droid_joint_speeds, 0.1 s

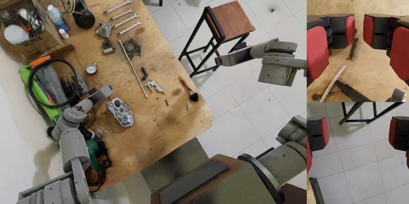R joints 53 65 121 102 110 -63 -118, 439 -497 227, 26 -30 -92, -23 -94 24, 106. L joints -39 107 99 -79 -49 -35 -156, 657 162 36, 38 -21 -90, -4 -98 21, 26. Camera 292 40 1056, 15 -9 -98, -49 -87 1

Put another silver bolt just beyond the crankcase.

[0.00, 0.00, 0.00, 0.00, 0.00, 0.00, 0.00, 0.00, -0.08, -0.03, 0.00, -0.03, 0.03, -0.04, 0.01, 0.67]
